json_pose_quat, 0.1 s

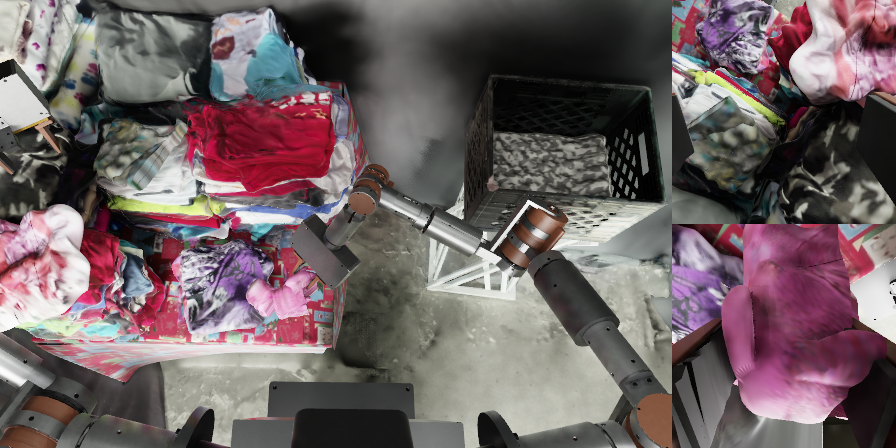R 342 89 191, -28 42 -86, -72 -69 -11, 40. L 451 533 551, -22 -13 -97, -50 87 0, 71. Camera 54 13 1268, 36 1 -93, 1 -100 0
{"right": {"position": [0.342, 0.089, 0.191], "rotation": [0.148, -0.893, 0.365, 0.217], "gripper": 0.040}, "left": {"position": [0.451, 0.533, 0.551], "rotation": [0.124, 0.257, -0.958, 0.034], "gripper": 0.071}}

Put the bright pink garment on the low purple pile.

{"right": {"position": [0.342, 0.109, 0.211], "rotation": [0.162, -0.871, 0.416, 0.204], "gripper": 0.000}, "left": {"gripper": 0.072}}
